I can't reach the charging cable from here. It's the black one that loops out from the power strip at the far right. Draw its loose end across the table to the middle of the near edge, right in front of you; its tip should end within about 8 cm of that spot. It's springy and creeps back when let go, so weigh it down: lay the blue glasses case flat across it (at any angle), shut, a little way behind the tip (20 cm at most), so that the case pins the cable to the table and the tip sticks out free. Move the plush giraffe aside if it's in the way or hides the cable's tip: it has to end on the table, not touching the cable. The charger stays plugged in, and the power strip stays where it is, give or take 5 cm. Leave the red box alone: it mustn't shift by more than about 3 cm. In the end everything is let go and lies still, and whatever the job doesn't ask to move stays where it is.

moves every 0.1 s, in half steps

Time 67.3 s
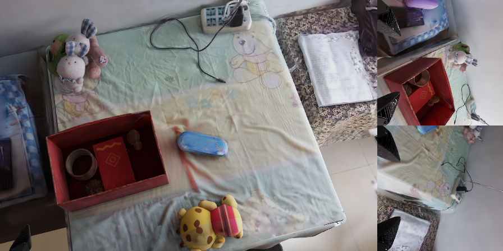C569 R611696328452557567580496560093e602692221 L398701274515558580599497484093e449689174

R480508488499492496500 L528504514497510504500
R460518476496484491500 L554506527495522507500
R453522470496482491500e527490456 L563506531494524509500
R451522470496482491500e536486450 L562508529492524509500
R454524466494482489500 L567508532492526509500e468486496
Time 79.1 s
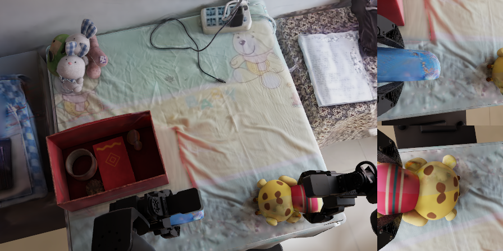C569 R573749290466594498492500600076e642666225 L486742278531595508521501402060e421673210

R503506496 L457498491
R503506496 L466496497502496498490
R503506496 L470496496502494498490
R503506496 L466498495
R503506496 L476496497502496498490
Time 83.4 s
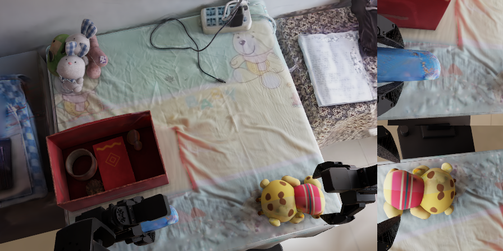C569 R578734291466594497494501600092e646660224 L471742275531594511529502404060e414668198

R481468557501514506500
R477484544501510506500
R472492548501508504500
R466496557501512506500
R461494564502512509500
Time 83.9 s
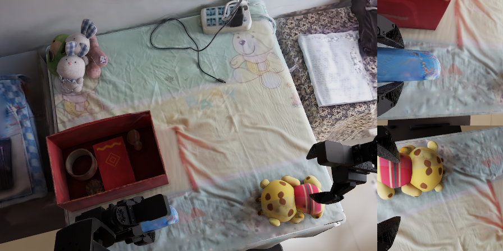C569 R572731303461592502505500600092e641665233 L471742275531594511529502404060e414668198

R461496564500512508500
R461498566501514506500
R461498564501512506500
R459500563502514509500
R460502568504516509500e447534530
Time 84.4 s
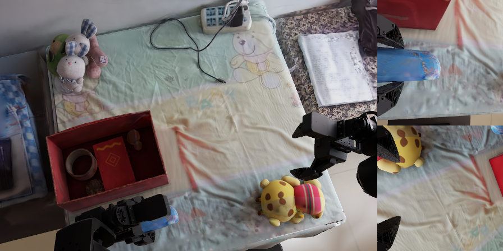C569 R562731319456589508517500599092e631673243 L471742275531594511529502404060e414668198

R461502562505516507500
R461504562504518509500
R461506564504520509500
R464508558504520509500
R462506560506520509493
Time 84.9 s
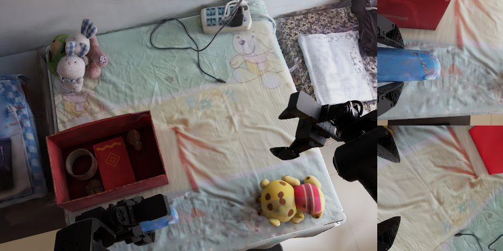C569 R552734334451585520534498594092e618680248 L471742275531594511529502404060e414668198

R463510562506522509493
R466508560504520509494
R466508560504520509495
R464508566506522509500
R464508560506520511500
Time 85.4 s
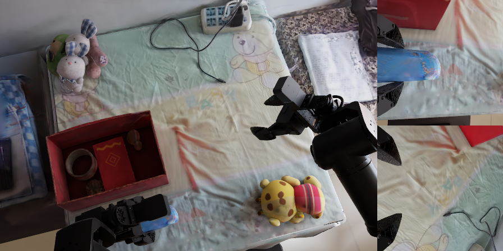C569 R543737350450580533551496586084e603685252 L471742275531594511529502404060e414668198

R466508560506520511500
R465510562504522509500
R464508560504520509500
R461506562506520511493
R465508562504520511493
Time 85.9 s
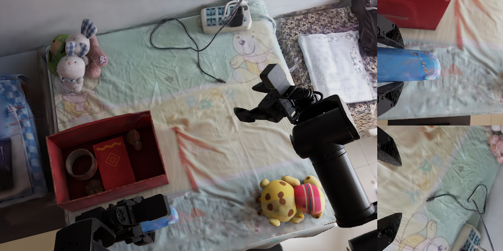C569 R534740365451573547566497575080e589686256 L471742275531594511529502404060e414668198

R467510555504518509495e464488528
R480502537503512505500e489488522
R486504528501508504500
R486502532503510505500
R482504527501510504500
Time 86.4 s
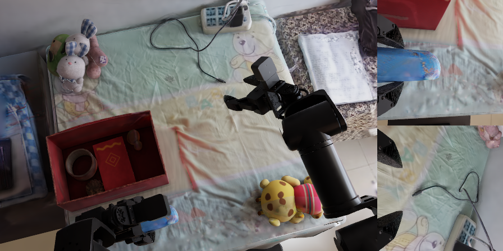C569 R529742374453570554574499567077e583684260 L471742275531594511529502404060e414668198

R485500524501508504500e500488520
R489498522502506502500e510488520
R497500518502504500500
R493500513
R494500511502502502500
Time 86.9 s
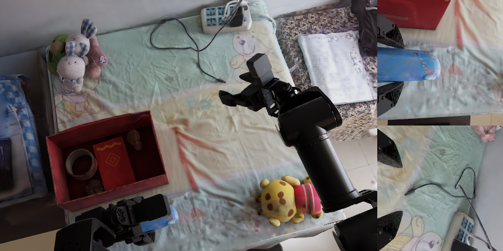C569 R526743378453568557577500564077e582682263 L471742275531594511529502404060e414668198

R495498513502504502500e512490513
R496498511e515490515
R500500512502502498500
R498498510
R497500504
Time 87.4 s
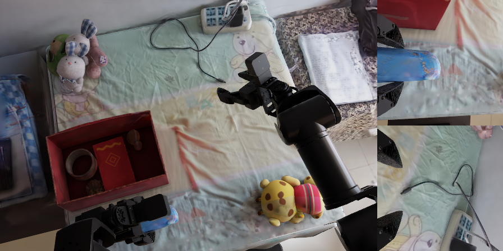C569 R525744380454567558579500562077e583680265 L471742275531594511529502404060e414668198

R499496504e509494508
R500496502e509496506
R504496503
R501496504
R498496502
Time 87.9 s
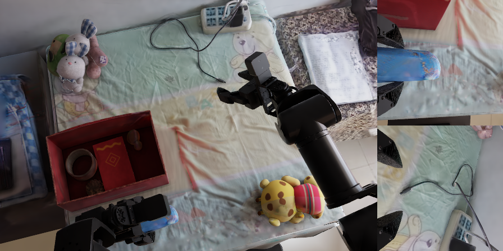C569 R525743381454567559579500562077e584680266 L471742275531594511529502404060e414668198

hold
hold
hold
hold
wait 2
R492512511500500500478
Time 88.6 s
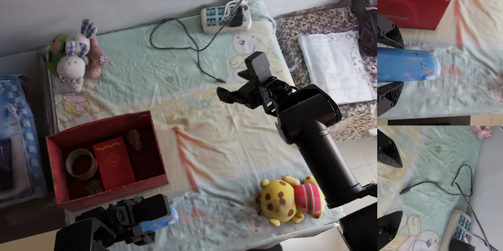C569 R525743381454567559579500561075e583679266 L471742275531594511529502404060e414668198

R484524521500500500478
R480532520498500500464
R482528517498500500475
R489520512498502498484
R492518509498500498494e495478524
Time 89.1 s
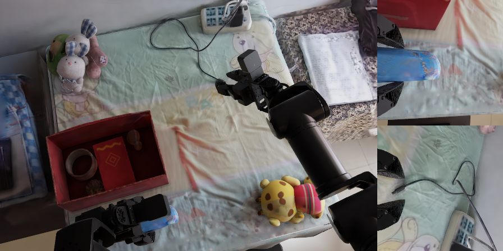C569 R521749386454567559579500561037e577675272 L471742275531594511529502404060e414668198

R491518506e500478522
R501520504
R502512500
R496510499
R496510501
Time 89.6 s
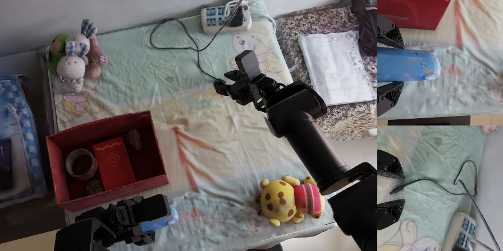C569 R521752387455567559579500561036e576671276 L471742275531594511529502404060e414668198

R496512499
R496512499
R494510501
R496510499e498488512
R498504500500500500464e505492507
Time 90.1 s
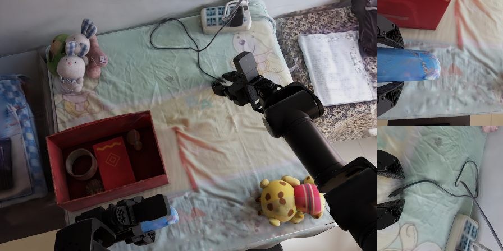C569 R519754387454567559579501561031e574668277 L471742275531594511529502404060e414668198

R504504499500500498464
R503504496500500500475
R499506496500500500494
R501506496
R500504498
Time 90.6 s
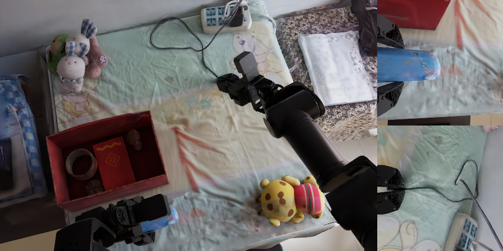C569 R520754388455567559579500561003e575669278 L471742275531594511529502404060e414668198

R500504498
hold
hold
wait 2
R498480477
R498458459
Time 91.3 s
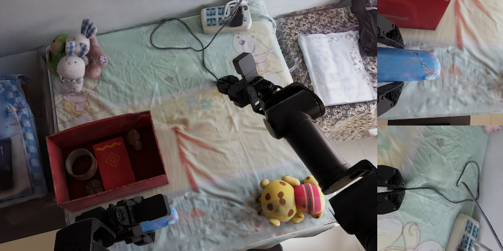C569 R520753384456568558580500561003e578672275 L471742275531594511529502404060e414668198

R495456444500498500498
R492464439498498500498
R492478460
R494486460500500500498
R497492442497500495498
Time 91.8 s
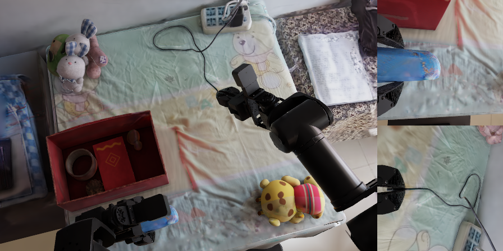C569 R519748370457571556579500561003e588680265 L471742275531594511529502404060e414668198

R493494442496498497498e529514477
R492492445496500497498e527512479
R498494438495500495498
R489494441
R495492444496500497498
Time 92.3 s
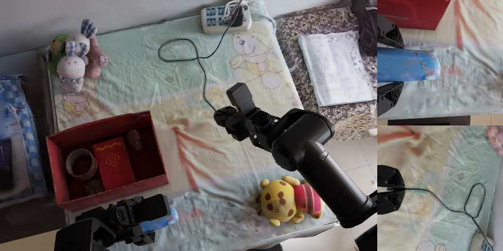C569 R518748354460575552579500561003e593684258 L471742275531594511529502404060e414668198

R498496436495500495498
R490490445496498499498
R491492441496500499498
R494492438495500497498
R489494441
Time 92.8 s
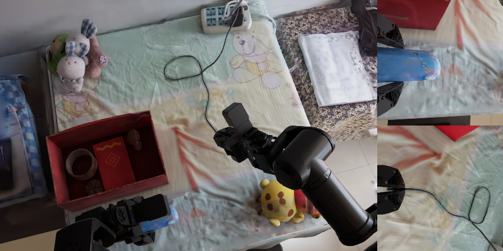C569 R517748338463580547579500562003e594688250 L471742275531594511529502404060e414668198

R490492445496500497498
R494494436495502497498
R489492443496500499498e505508476
R493494444496500497498e508506479
R496496436495500495498
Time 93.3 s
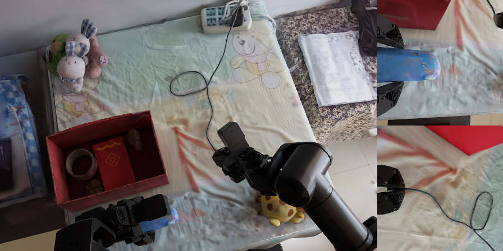C569 R516748322468584544579499561003e593691243 L471742275531594511529502404060e414668198

R491496441
R491494443496500499498
R496494436495500497498
R489494441494500499498e498504477
R493496444494500499498e502504478
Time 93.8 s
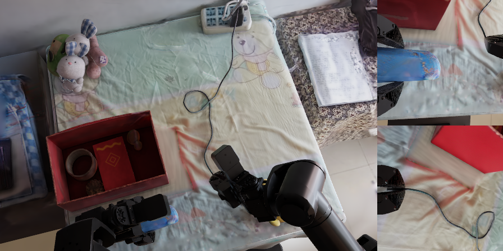C569 R515748306470587539579500561003e590693234 L471742275531594511529502404060e414668198

R498498438495500495498
R491496441
R489494441494500499498
R497496434493500496498e489504463
R489494441e498502471
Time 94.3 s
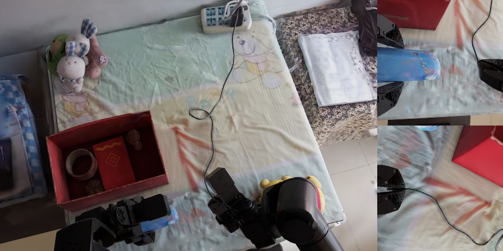C569 R514748289473590534579500562003e587695224 L471742275531594511529502404060e414668198

R495498444496500497498
R495498434495500495498
R492498439495500497498
R494504448494500499498
R494506456
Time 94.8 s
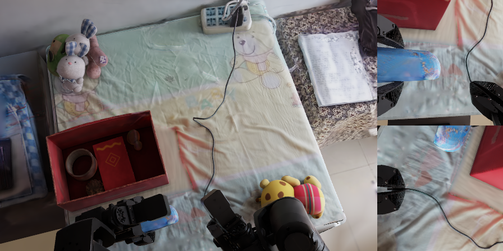C569 R513749275477593530579500561003e586695217 L471742275531594511529502404060e414668198

R494506460498500500498e525498497
R498504471e529498510
R502510480
R498508487
R498508487e527498520
